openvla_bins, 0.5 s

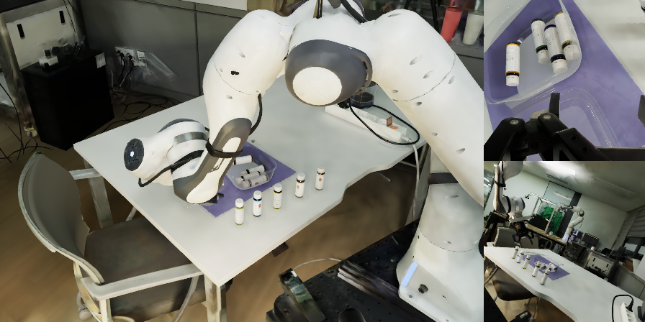R -64 62 1204, 47 22 86, 15 93 -32, 69. Camera 836, 0 -82 -58

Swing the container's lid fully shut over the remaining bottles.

131 126 149 157 89 169 203
